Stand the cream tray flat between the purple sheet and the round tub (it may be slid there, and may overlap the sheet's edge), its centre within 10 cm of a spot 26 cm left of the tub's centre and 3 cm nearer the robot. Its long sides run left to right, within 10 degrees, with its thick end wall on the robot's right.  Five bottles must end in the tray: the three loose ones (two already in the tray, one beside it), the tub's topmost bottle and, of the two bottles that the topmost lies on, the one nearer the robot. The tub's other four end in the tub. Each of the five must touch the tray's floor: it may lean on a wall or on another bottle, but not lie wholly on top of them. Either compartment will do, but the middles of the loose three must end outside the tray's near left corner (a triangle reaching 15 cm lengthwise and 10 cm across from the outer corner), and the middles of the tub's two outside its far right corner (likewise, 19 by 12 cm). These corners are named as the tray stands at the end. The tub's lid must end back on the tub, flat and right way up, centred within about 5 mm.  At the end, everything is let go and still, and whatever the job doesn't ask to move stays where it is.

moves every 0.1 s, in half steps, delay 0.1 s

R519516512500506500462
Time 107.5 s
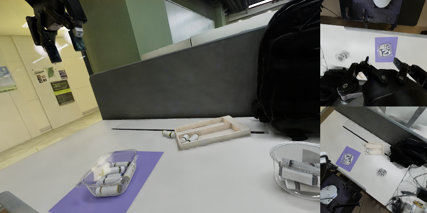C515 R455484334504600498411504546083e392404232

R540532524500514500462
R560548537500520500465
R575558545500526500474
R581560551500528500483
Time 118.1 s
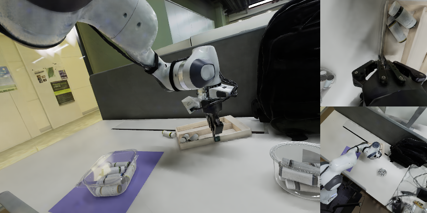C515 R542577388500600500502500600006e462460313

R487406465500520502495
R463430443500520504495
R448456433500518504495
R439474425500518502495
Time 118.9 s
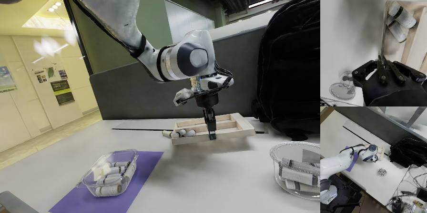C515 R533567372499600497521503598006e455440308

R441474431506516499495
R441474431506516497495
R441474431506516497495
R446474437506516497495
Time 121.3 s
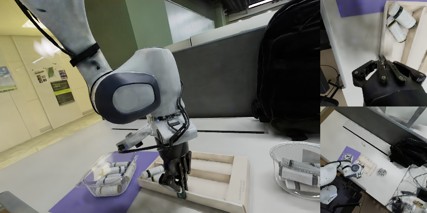C515 R498577328498600497553503585006e443418296

R529514529506494497495
R529510529506494497495
R529508529506494497495
R529508529506494497495
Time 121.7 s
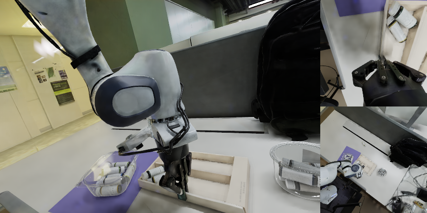C515 R498578328499600498553503584006e443419296

R529508529506494497495
R526506526504494498495
R522504520
R513502513
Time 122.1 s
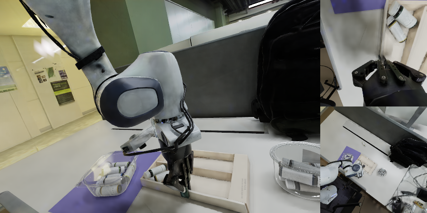C515 R501579330500600499552501586006e445420297

R505502506
hold
R496500498
R496500496
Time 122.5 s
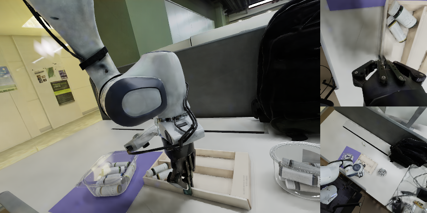C515 R502579332500600500551500586006e445421297

R496500496
R496500496500500502531
R496500496500500502531
R496500496500500502529
R498500496500500500521
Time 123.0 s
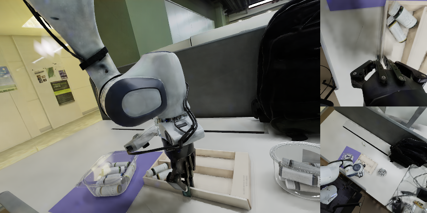C515 R502579332500600500551500586019e445421297

R498498498500500500513
R498498498500500500505
hold
hold
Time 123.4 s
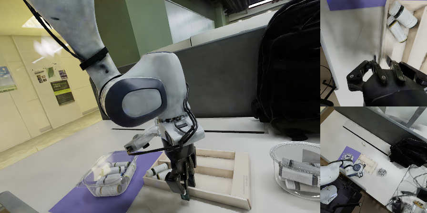C515 R502579332500600500551500586037e445421297

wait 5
R498478498500496500500
R498458500500492500500
R496442500500476500500
R492430499498462500500
R482434502498452500500
